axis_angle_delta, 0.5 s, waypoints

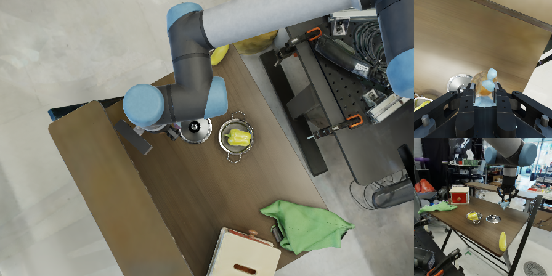R 772 -34 112, 0 0 -100, 45 -89 0, 25. Camera 705 122 1105, -3 -8 -100, -93 36 0

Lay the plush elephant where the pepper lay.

position: -0.6 -5.8 -6.5; rotation: 0.02 0.06 1.00 7.1; gripper: 0.0
